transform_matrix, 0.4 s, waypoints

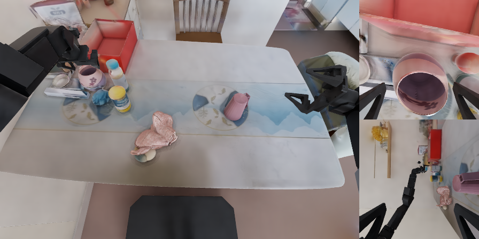R 555 -335 214, 43 90 0, 0 0 -100, 99. L 735 415 106, 28 2 -96, 9 -100 1, 98. Base. Camera 218 24 573, 50 0 -86, 1 -100 1
right matrix: 0.904 -0.001 0.427 0.555 -0.427 -0.003 0.904 -0.335 0.001 -1.000 -0.003 0.214; gripper: 0.099
left matrix: 0.956 0.095 0.277 0.735 0.093 -0.995 0.018 0.415 0.278 0.009 -0.961 0.106; gripper: 0.098
base: 0.000 0.000 0.000

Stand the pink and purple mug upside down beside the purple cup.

right matrix: 0.904 -0.001 0.427 0.555 -0.427 -0.004 0.904 -0.334 0.001 -1.000 -0.003 0.214; gripper: 0.100
left matrix: 0.957 0.096 0.275 0.734 0.095 -0.995 0.018 0.416 0.275 0.009 -0.961 0.102; gripper: 0.100
